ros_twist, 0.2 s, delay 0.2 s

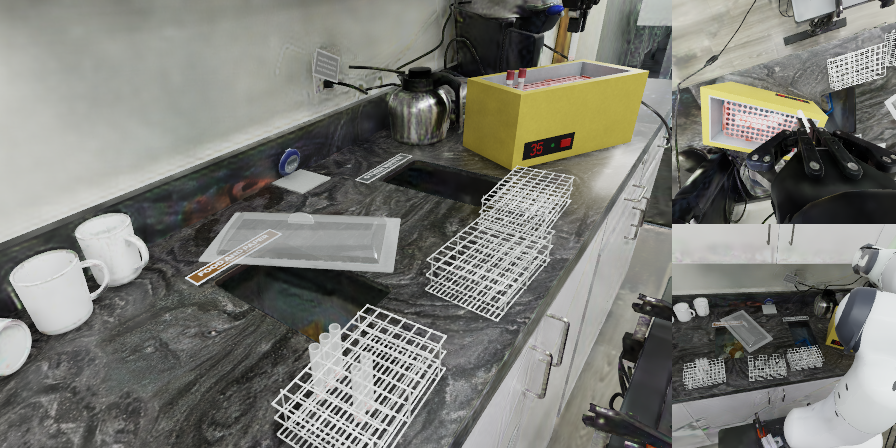R 490 -288 285, 2 -1 -100, 14 99 0, 12. Camera 105 671 414, 66 -57 -49, -68 -73 -7

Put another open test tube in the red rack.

twist: {linear: {x: 0.017, y: -0.075, z: -0.112}, angular: {x: 0.00, y: 0.00, z: -0.19}}
gripper: {position: 0.000}
